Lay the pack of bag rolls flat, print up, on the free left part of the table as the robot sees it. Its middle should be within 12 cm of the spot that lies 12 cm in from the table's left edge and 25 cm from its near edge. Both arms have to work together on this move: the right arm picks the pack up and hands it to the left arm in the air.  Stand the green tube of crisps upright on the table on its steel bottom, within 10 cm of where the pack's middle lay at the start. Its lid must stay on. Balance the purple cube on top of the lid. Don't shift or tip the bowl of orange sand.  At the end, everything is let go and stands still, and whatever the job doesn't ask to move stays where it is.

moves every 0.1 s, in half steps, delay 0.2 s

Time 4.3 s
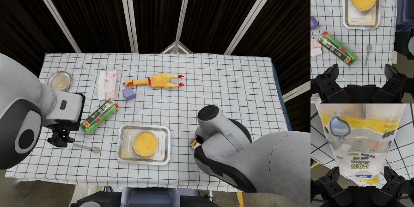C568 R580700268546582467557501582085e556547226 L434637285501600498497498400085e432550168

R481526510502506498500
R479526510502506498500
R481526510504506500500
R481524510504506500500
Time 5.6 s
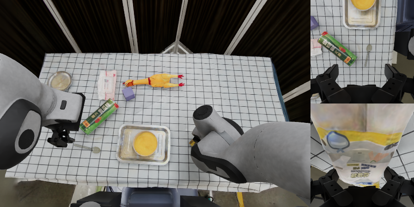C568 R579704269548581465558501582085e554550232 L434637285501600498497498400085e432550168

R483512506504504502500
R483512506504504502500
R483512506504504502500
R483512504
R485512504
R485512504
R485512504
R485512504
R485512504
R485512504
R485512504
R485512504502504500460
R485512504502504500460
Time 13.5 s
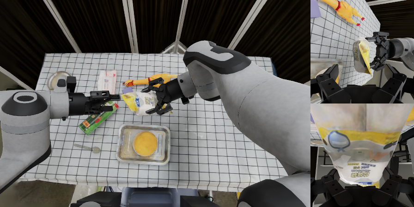C568 R488660316412542476526499403080e550555240 L465648310584550522548413513085e428542204

L568546518502502500500
L578558521
L570564522
L557564525502504502500
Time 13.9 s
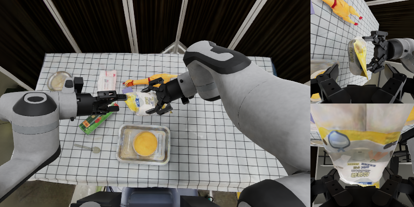C568 R488660316412542476526499403080e550555240 L472649311584548524546412514085e429542205

L537552525
L521538529
L509526529
L505520529506502503500
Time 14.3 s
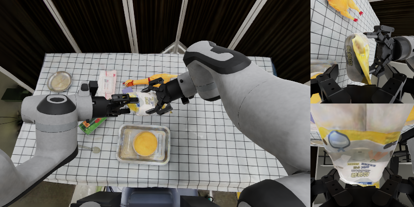C568 R488660316412542476526499403080e550555240 L481654311585548522546412515085e431543210

L503518525506502503500
L503518523506502503500
L503520523506502503460
L503520523506502503460
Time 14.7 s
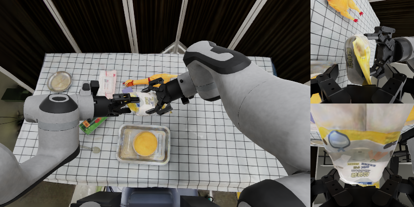C568 R488660316412542476526499403080e550555240 L481655311585548523545412515085e431543212

L504520519504502502460
L502516514502502502460
L501510510500502502460
L502502504500500500460
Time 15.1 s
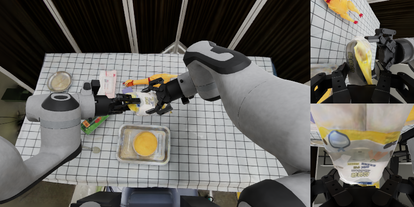C568 R488660316412542477526499403079e550555240 L481657313585548523546412513046e432543214

R495496495 L500498502500500500461
R493496493 L498498500500500500462
R493496493 L498498500500500500462
R493496493
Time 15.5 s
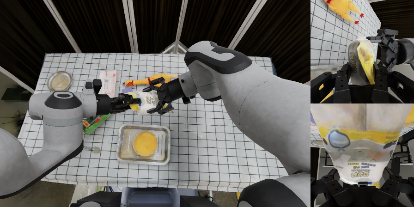C568 R489660317412543478525500403079e550555240 L482658314585548523547413512038e432543216

R495494493500496502514
R497494494500496502506
R508488497500496502506 L494498499
R522482503 L492498499498498500490
R543478507 L466496494500492500490
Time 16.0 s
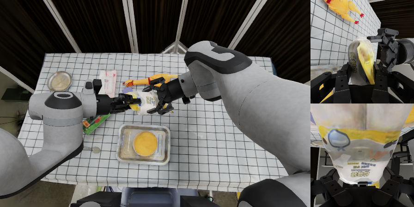C568 R488660317412542477525500403084e550555240 L482658314585548523547413512038e432543216

R561474511 L445496488500488500490
R567478512 L400496478500478502490
R567488512499502494500 L363492466500470502490
R551500512501500488500 L333482446502464500490
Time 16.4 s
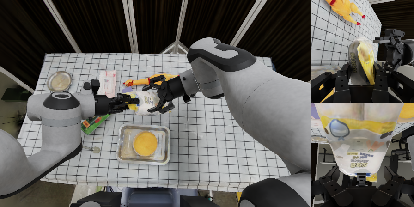C568 R489656317411539476526500404085e551555240 L478659315583549525547413514038e432543216

R533510510502498486500 L319472426504462498490
R513520510504496482500 L315466416504462498490
R499528510507494479500 L317462412506462499490
R482536514511492473500 L323464415506462497490
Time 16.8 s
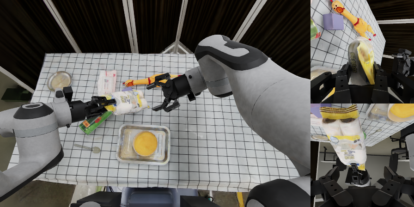C568 R493654317411539476526501404085e552554239 L453661313576551541545414525038e428543210

R470544519516490468500 L328466419506462497490
R455550523519488462500 L332470422507462495490
R447554526521486460500 L335472426507464493490
R438558529521484456500 L339482429507464491490
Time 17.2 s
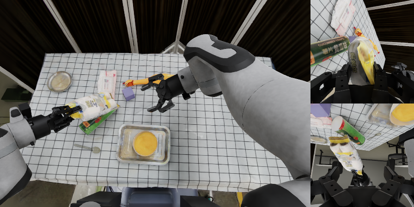C568 R487656317415546474532504405085e549554239 L421660305564551558539414533038e424543198

R434564535523482454500 L340492435509466491490
R431568540523480454500 L342516441509468491490
R428572546521480454500 L341544447507470493490
R425574552521480456500 L366578458505478493490
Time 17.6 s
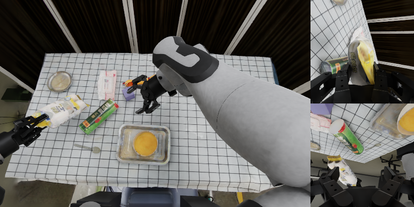C568 R474661315427562471543509410085e543554238 L392659296549547574528412538038e422543195

R425576558521480456500 L391600471505482493490
R423576559521480458500 L437614489503492492490
R422574561521480458500 L470620498501498494490
R424570564521480460500 L496608504501502494490
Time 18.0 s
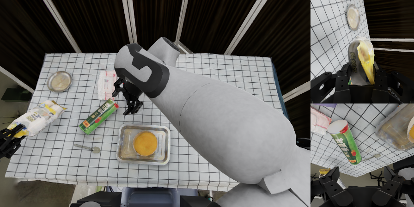C568 R460668315444576468558508419085e535558241 L370667288537543582521410538038e415545210

R426568566521482462500 L507592507503504492490
R438560565520486468500 L509566507505502493490
R450554565517488472500 L507546507507500493490
R471542561513494477500 L507528505507500493490
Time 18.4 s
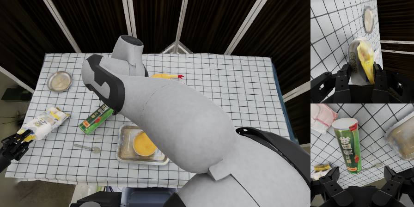C568 R446675316462587467570503428085e525566245 L367685288537546581521411541038e406553233

R487534559510498481500 L508526501
R503524557510502485500 L510522499
R514518552510504487500 L510520499
R518514548507506489500 L512518499
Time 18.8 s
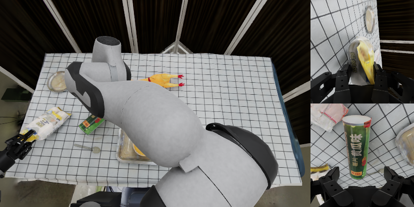C568 R438680318471590468575501434085e519572248 L367688288538542582520409538038e402557239

R519512545507506491500 L512518499
R517512542507506491500 L512518499
R517514542507506491500 L512518499
R512514536505506493500 L512518497
